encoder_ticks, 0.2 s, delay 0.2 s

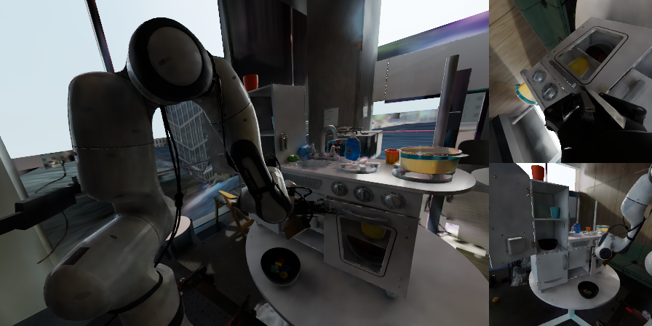R joints -56 7 38 -146 -141 127 106, 533 -269 327, 64 -72 -27, 34 57 -75, 0. Camera -75 -370 681, 75 61 -24, 60 -79 -11
1416,2130,2478,392,446,3490,3255,0

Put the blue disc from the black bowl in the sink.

1424,2183,2480,443,457,3489,3202,0
